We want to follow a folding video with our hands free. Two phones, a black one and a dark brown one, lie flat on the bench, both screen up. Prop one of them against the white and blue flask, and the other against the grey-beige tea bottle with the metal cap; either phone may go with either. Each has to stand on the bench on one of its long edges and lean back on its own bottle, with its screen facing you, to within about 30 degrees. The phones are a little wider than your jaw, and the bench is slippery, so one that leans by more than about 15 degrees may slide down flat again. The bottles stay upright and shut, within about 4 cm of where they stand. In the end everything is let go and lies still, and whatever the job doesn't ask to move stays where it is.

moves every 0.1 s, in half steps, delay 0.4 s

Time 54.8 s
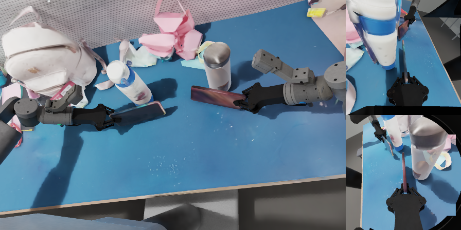C568 R508661310417555512528521594008e560588231 L418660303584554504518479404008e336598228

R500498513503498498493 L504500512502504503492
R500500510e504486515 L506500511e498492521
R500498510503498498493e505484516 L507500512502504503492e497490522
R505500506 L500500510
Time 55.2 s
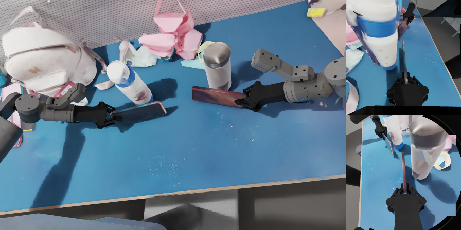C568 R509661311418556511527520594008e560587233 L419660304583556503516481403008e337598230

R505498506 L499498508
R504500505 L498500507
R504500505 L498500504
R504500505 L498500504
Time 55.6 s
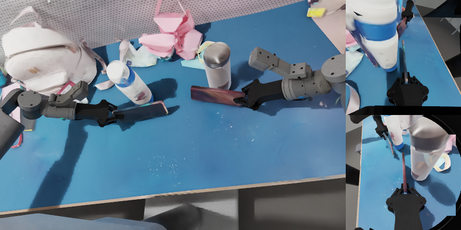C568 R508661312418557511525518595008e560586235 L420661305582557501514482403008e337598233

L500498503
hold
hold
hold
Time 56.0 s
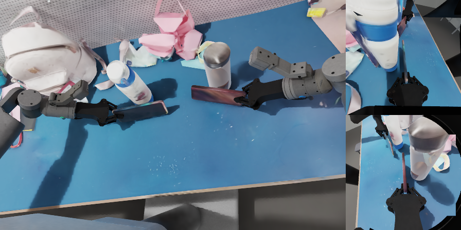C568 R509661312419557511525518595008e560585235 L420661305582558501514482403008e337597234

hold
R500500503 L501500504
R499502506 L500502507
R502504506 L499502508
R502504506 L499502506
R502504506 L500502507
R499504506 L502504506
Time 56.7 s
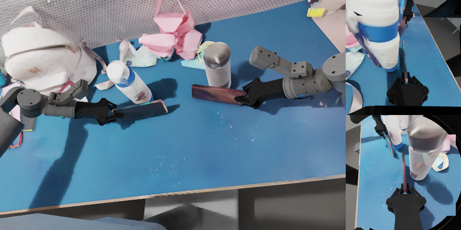C568 R509661313419557512526517595008e560585236 L420660307582558502514483402008e337597234

R501506504e499490516 L502504506e498492511
R501504504e499488516 L501502504e496490511
R505506504 L496504505
R506506505 L496506505
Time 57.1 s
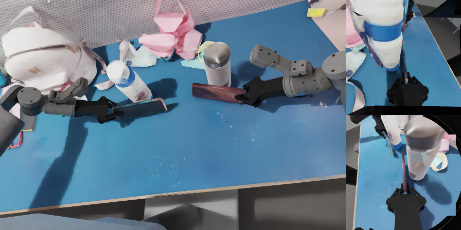C568 R509662315419557512526517595008e559586238 L419661308582558501514483402008e337597235

R501506504 L500508503
R500506503 L501508502
R501508502 L503508500
R500508500 L501508502
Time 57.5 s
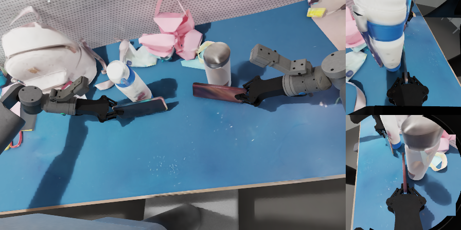C568 R509663315419557512526517595008e558585240 L419661309582558502514483402008e337597237

R500508500e498492511 L502508499
R499508498e498490511 L502508499e498494507
R503510498 L502508499e496492508
R504508499 L497510500
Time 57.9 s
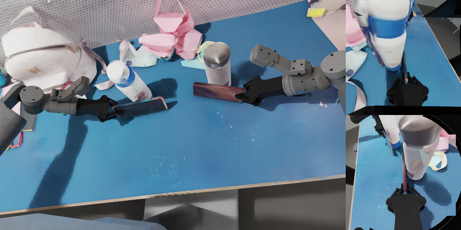C568 R510664316419557512526517595008e557585241 L419663310582558501514483402008e338597237

R503508500 L497510500
R502510499 L497512500
R500512497 L497514500
R502512496 L499516498
